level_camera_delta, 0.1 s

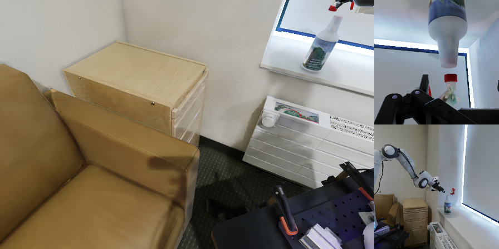R 585 160 787, 17 64 75, -97 -1 23, 89. Camera 483, 4 70 72, 100 -5 0

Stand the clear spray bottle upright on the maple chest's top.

R508506499498502499500
